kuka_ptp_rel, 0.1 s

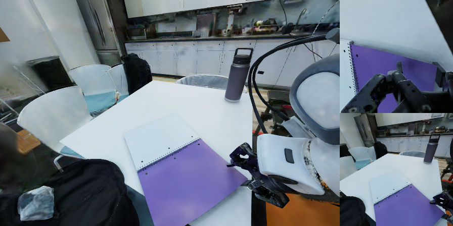R joints 27 31 24 -137 -80 137 66, 324 306 34, 41 -29 -86, -70 50 -50, 49. Camera 392 548 400, 39 -71 -59, -90 -43 -7

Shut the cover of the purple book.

PTP_REL {A1 -3.40, A2 -3.65, A3 0.41, A4 -2.17, A5 1.84, A6 5.26, A7 -4.11}
GRIP(49.9)
